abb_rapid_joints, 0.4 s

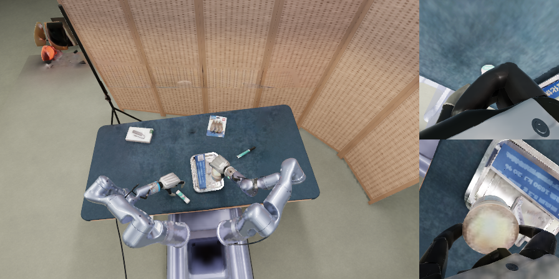R joints 48 -76 21 -124 -24 53 -86, 351 -92 129, -1 0 -100, 81 59 -1, 71, tips 15 86 125, 7 142 143, -6 83 88, -24 75 84, -40 78 72. L joints -47 -74 11 -91 99 51 -10, 280 149 49, -29 -29 -91, 71 -71 0, 50, tips -17 88 124, -6 129 144, 6 79 94, 21 77 76, 36 81 62. Camera -162 -35 1337, 52 -1 -85, -5 -100 -2
T_ROB_R: MoveAbsJ [47.6,-75.6,20.9,-124.4,-24.1,53.3,-86.0], vmax, fine, tool0;
T_ROB_R: g_MoveTo 70.8;
T_ROB_R: Set_thumb [14.8,85.6,125.4];
T_ROB_R: Set_index [6.9,141.8,142.7];
T_ROB_R: Set_middle [-5.5,83.2,88.2];
T_ROB_R: Set_ring [-24.3,75.1,83.6];
T_ROB_R: Set_little [-40.1,77.6,72.0];
T_ROB_L: MoveAbsJ [-46.9,-74.2,11.1,-90.8,99.3,50.7,-9.9], vmax, fine, tool0;
T_ROB_L: g_MoveTo 49.8;
T_ROB_L: Set_thumb [-16.6,88.0,123.6];
T_ROB_L: Set_index [-6.4,129.0,144.2];
T_ROB_L: Set_middle [5.8,78.8,93.9];
T_ROB_L: Set_ring [21.2,77.1,75.7];
T_ROB_L: Set_little [35.6,81.2,61.9];

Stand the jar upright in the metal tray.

T_ROB_R: MoveAbsJ [49.5,-84.0,19.5,-118.5,-25.3,55.7,-86.9], vmax, fine, tool0;
T_ROB_R: g_MoveTo 60.8;
T_ROB_R: Set_thumb [14.8,85.5,125.5];
T_ROB_R: Set_index [6.8,141.7,142.7];
T_ROB_L: MoveAbsJ [-46.7,-74.2,11.1,-91.0,99.2,50.7,-9.7], vmax, fine, tool0;
T_ROB_L: g_MoveTo 47.4;
